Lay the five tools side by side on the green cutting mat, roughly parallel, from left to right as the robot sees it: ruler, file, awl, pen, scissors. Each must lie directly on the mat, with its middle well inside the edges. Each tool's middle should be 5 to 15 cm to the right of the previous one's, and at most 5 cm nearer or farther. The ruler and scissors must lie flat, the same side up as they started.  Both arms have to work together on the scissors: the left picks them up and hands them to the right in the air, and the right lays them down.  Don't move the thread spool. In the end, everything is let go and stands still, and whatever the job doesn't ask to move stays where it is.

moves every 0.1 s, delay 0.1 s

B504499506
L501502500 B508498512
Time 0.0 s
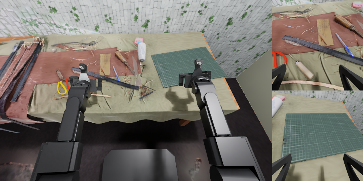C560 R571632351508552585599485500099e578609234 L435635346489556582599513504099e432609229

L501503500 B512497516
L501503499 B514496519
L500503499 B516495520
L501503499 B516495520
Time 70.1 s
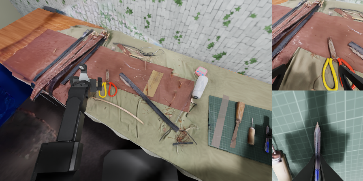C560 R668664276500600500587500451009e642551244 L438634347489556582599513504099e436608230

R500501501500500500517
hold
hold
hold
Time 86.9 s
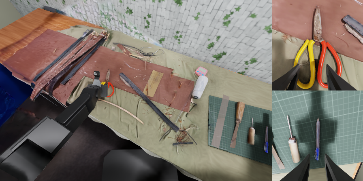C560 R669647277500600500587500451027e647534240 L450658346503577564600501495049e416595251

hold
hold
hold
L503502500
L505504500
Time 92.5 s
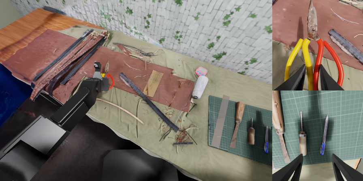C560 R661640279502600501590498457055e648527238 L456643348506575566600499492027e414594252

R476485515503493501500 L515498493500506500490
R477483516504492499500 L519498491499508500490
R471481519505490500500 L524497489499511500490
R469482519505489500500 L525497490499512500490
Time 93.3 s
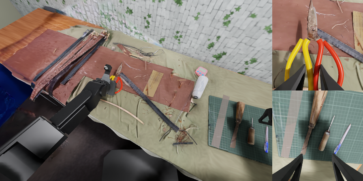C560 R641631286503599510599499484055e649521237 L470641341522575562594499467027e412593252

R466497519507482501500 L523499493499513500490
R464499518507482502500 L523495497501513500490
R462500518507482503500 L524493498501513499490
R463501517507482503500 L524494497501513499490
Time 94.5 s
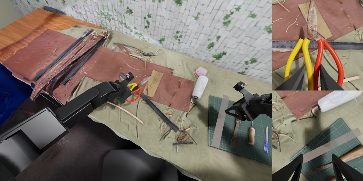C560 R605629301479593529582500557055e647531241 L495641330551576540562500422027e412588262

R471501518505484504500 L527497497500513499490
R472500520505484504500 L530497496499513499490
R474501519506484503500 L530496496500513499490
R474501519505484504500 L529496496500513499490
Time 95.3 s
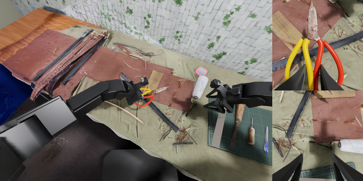C560 R580628310453585522543501590055e642543251 L511642323562576519531499405027e419585273

R474501520503484504500 L527497496500513500490
R474501521503484504500 L527497497501513500490
R473502520503485505500 L526497498501512500490
R477503519502487504500 L523497499501511501490
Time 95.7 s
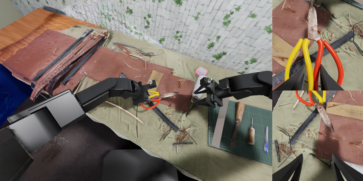C560 R568628314442580511520501598055e637548260 L520641320565576508513499401027e424584278

R485502515501492502500 L517497501501507501490
R489503514502495501500 L511497503501504500490
R490505510501494501500 L508498503500503500490
R488505509501495501500 L508498503
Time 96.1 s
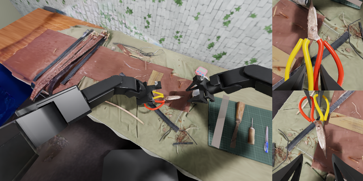C560 R562629317437577504507500600055e632552267 L524641318565576502505499400027e428583282

R488504510501496501500 L510496504501502500490
R492503508501496500500 L510495503
R497502509 L509496503
R495502507 L508496503
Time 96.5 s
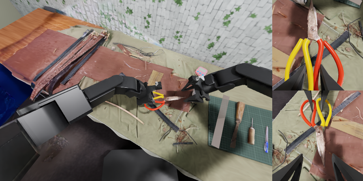C560 R558630318435576501501500600055e629554270 L524642318564576501504499400027e429583283

R494504506501499500500 L507496503
R493506505 L507496503
R494506505 L507496503
R497503504 L506496503
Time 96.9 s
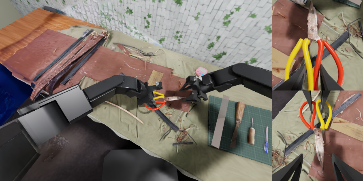C560 R556631319435576500500500600055e628555272 L525641318565576501503499400027e429582283

R500503504 L503498502
R500502504
R500502504
R500502504
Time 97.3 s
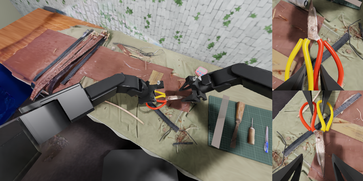C560 R555632319435576500500500600055e628555272 L526641319565576501503500400027e430582284

R499501504
R499500503
R500499502
hold
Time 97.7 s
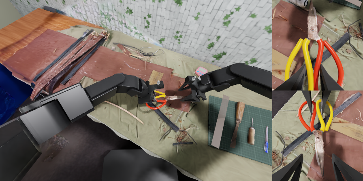C560 R555632320435576500500500600055e627555273 L526641319565576501503500400027e430582284

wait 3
R498504501500498500500
R497508501500496500500
R492514503499495501500
R491516503499495501500
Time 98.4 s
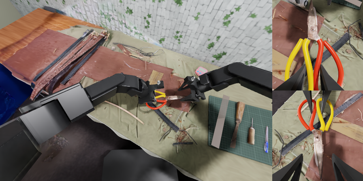C560 R555634320435576498496499600055e626556274 L526641319565576501502500400027e430582284

R493514503
R495510501500499499500
R496509500
R494508499
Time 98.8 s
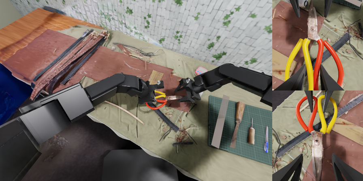C560 R552639321436577495492499600055e621559278 L526641319565576501502500400027e430582284

R493508498499499501500
R496506497
R497507498
R496507498
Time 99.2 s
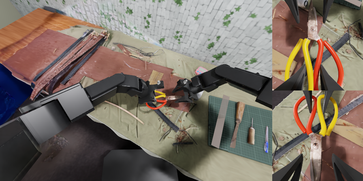C560 R550641321435576495491499600055e620560279 L526641319565576501502500400027e430582284

R494508497
R496506496
R499504496
R500503497
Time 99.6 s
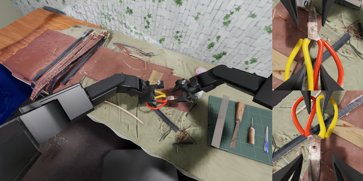C560 R548642322435576495491499600055e619560279 L526641319565576501502500400027e430582284

R500503497
R500503497499500500460
R500503497499500500460
R500502498500500500460
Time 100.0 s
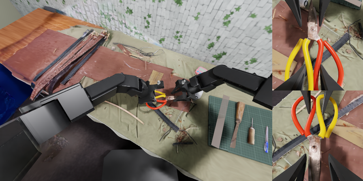C560 R549642322435576495491499600033e619560279 L526641319564576502503500400027e430582284

R500501499500500500478
R500501499500500500478 L500502499
R500501499500500500478 L500502499
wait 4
L500501499500501500521
L500501499500501500521
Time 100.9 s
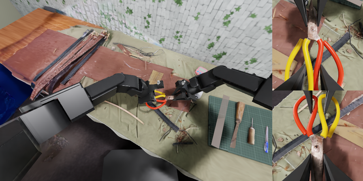C560 R549642321435576494491499600023e619561279 L526641319564577501503500400027e431582284

L500500500500500500519
R499498501500500501479
R499498501500500501479 L498501501
R499499501500500500479
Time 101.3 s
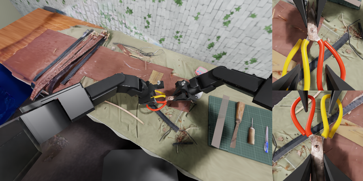C560 R549643321436577494491500600022e619561279 L526641319565576501502499400046e431582284

R499499501
R500499502 L495493500
L493485500
L488473500
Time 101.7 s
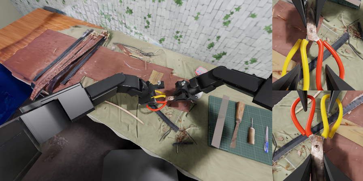C560 R549643321436577494491500600022e619561279 L527640318564577500501499400046e430582284

L476469505
L474473508
R510500495500505500490 L475480506
R520500490500510500490 L475486501
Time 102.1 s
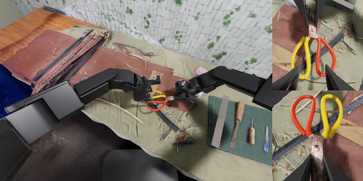C560 R549643321436577495492499600022e620561278 L520630318565576500501499400046e422579283

R531500482499513501490 L469489503
R536502478499514500490 L466490505
R533500480500514501490 L469489505
R529497481500513501490 L470488504
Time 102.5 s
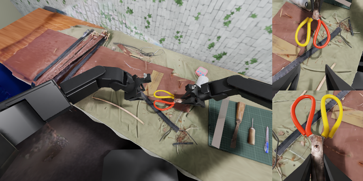C560 R562644317437577508511499599022e628558268 L510627318565576500501499400046e414575281

R528497481500513501490 L476491504
R529497481500514501490 L481493504
R530498480500514501490 L491494503
R531499480500513501490 L495495503
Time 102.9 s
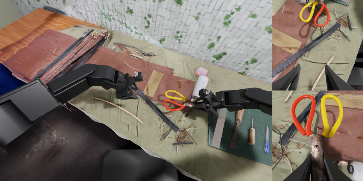C560 R574644311439577521532499595022e636554257 L503625318564577500501499400046e409573279

R530498481500513501490 L497496503
R531498482500514500490 L496497503
R531498482499514501490 L497498502
R531499481499514501490 L498499502
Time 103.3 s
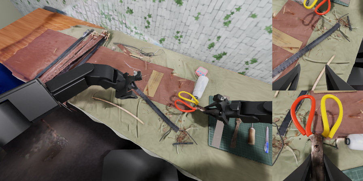C560 R588645304445576533551499586022e641548248 L502624318564576500501500400046e408572278

R531499482500514500490 L500500500
R531499481500514500490
R531499481499514500490
R531499482499513500490
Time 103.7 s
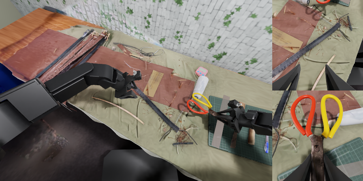C560 R601645298453576545568500573022e645543242 L502624318565576501501500400046e408572278

R532499482500513500490
R533499482500514500490
R534501481499514499490
R535501481499514499490
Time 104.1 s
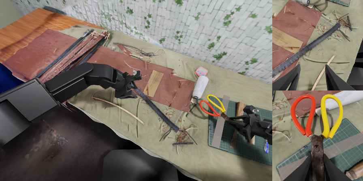C560 R615645291463575555583500556022e646538238 L502624318565576501501500400046e408572278

R536501481499514499490
R539503479498514498490
R541503479498515498490
R540502479498515498490
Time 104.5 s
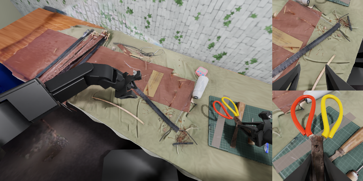C560 R626645286473575561592502539022e647535236 L502624318565576501501500400046e408572278

R540502480499514498490
R540502480499514498490
R541502479498514497490
R541501479498514497490
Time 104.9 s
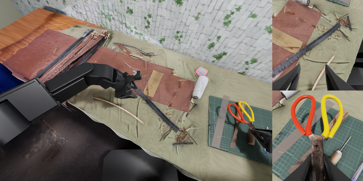C560 R639646280486575565598502519022e648534235 L502624318565576501501500400046e408572278

R542501480499514498490
R542501480499514498490
R542501479498514497490
R541500479498514498490
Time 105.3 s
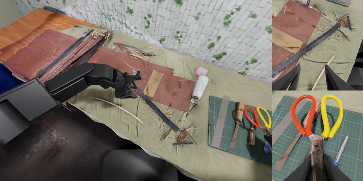C560 R653647273500575566600502497022e648533234 L502624318565576501501500400046e408572278

R541499480499514498490
R543499480499514497490
R542500479499514497490
R540502479498514498490
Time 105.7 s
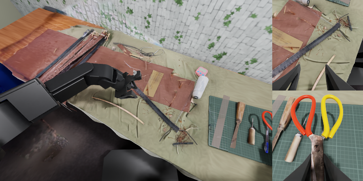C560 R667647267514576564597502477022e648534233 L502624318565576501501500400046e408572278

R538507479498514498490
R536511480499513498490
R526520484499509499490
R518523490499505498490
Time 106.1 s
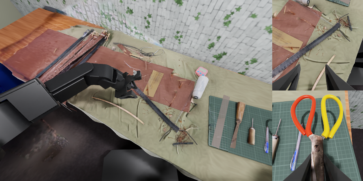C560 R680650260525577559591502459022e647539232 L502624318565576501501500400046e408572278

R513520496501504498490
R509515501501502498490
R510510506
R509506508
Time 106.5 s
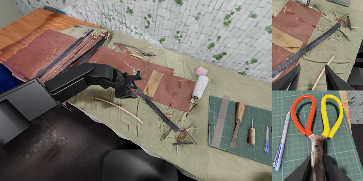C560 R681660256527578556589501455022e644548230 L502624318565576501501500400046e408572278

R508505506
R506504505
R504503506
R503503506
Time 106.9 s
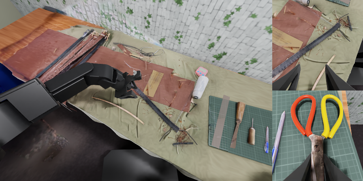C560 R683662256528578556589500455022e643553230 L502624318565576501501500400046e408572278

R504504506
R504505505
R503503505
R504499505
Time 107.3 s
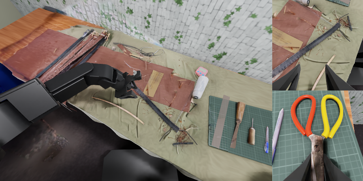C560 R683664256528577557589500455022e642555230 L502624318565576501501500400046e408572278

R503499506
R503499506
R503499506501500499524
R502499505501500499524
R502499505501500499521
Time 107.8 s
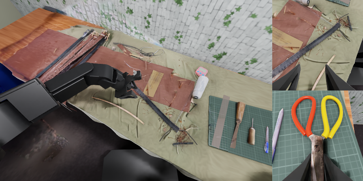C560 R683664257529577557589500455032e642555230 L502624318565576501501500400046e408572278

R500501503
hold
hold
hold
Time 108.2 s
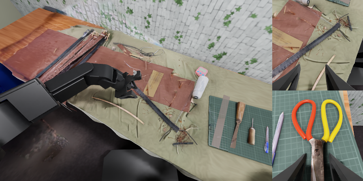C560 R684664258529576558589500455044e642555230 L502624318565576501501500400046e408572278

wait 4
R499493497
R497486494
R492470489
R493458479
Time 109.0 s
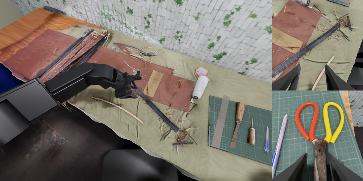C560 R683661258530575559589500455044e643551230 L502624318565576501501500400046e408572278

R488454477
R483457477498500503500
R481472478498500504500
R485483479497500504500
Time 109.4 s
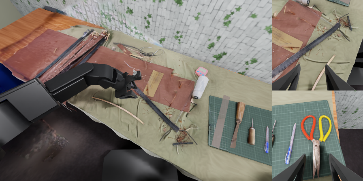C560 R682642253531574560590499455044e648533232 L502624318565576501501500400046e408572278

R491494487498501502500
R494499489497501502500
R498500493
R501499493
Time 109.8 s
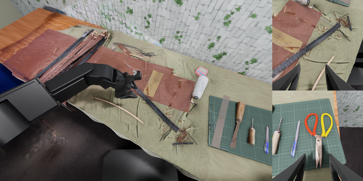C560 R679640250529575559590501456044e648529233 L502624318565576501501500400046e408572278

R501498493
R501498493
R500499495
R499500497
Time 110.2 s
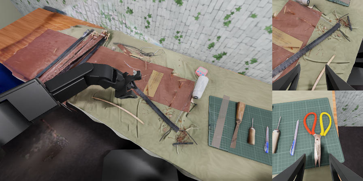C560 R679639249529576558589500455044e648528233 L502624318565576501501500400046e408572278

R498501498
hold
hold
hold
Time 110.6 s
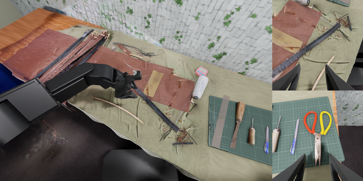C560 R679639248529576558589500455044e648528233 L502624318565576501501500400046e408572278

hold
hold
hold
hold
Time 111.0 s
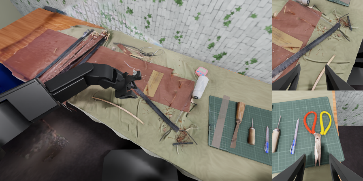C560 R679639248529576558589500455044e648528233 L502624318565576501501500400046e408572278

hold
hold
hold
hold
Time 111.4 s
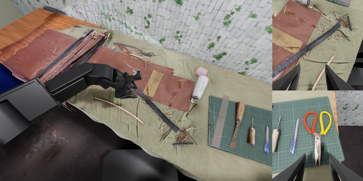C560 R679639248529576558589500455044e648528233 L502624318565576501501500400046e408572278

hold
hold
hold
hold
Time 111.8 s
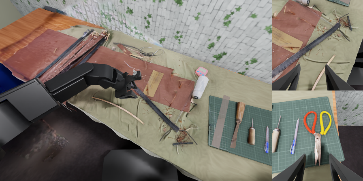C560 R679639248529576558589500455044e648528233 L502624318565576501501500400046e408572278

done
